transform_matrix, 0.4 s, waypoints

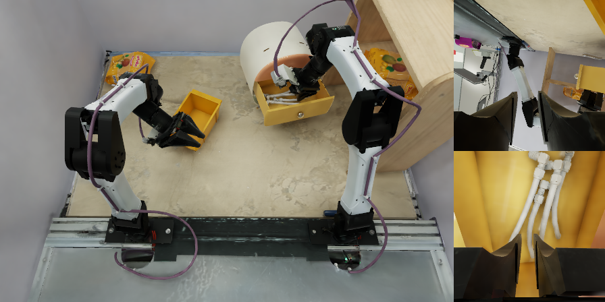R 422 -190 136, -1 42 -91, 96 27 11, 18. L 233 130 166, -31 -69 -65, 95 -26 -18, 33. Camera -168 31 879, 46 1 -89, 1 -100 -1
right matrix: -0.292 0.956 -0.014 0.422 0.866 0.271 0.420 -0.190 0.405 0.110 -0.907 0.136; gripper: 0.018
left matrix: 0.050 0.948 -0.315 0.233 0.675 -0.264 -0.689 0.130 -0.737 -0.178 -0.653 0.166; gripper: 0.033

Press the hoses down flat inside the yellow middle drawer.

right matrix: -0.296 0.955 -0.007 0.425 0.865 0.271 0.422 -0.189 0.405 0.118 -0.907 0.137; gripper: 0.017
left matrix: 0.049 0.948 -0.315 0.233 0.674 -0.264 -0.690 0.130 -0.737 -0.178 -0.652 0.166
